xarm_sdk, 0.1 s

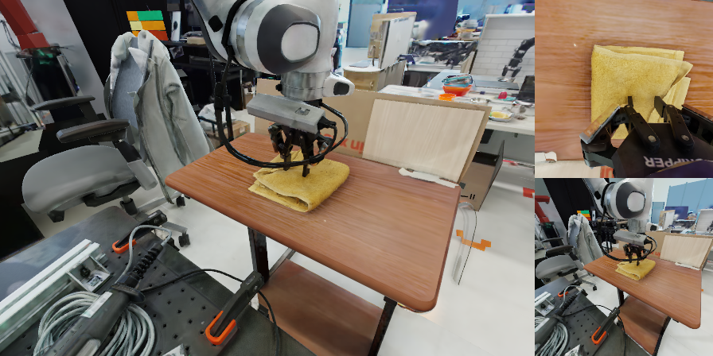R 607 -15 34, -2 9 -100, -10 99 9, 44. Camera 189 -308 336, 62 57 -54, 65 -76 -6
arm.set_servo_cartesian([606.7, -15.4, 34.0, 174.7, -0.4, -174.4])
arm.set_gripper_position(429)

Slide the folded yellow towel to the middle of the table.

arm.set_servo_cartesian([611.7, -13.3, 32.9, 174.5, 0.2, -174.5])
arm.set_gripper_position(422)
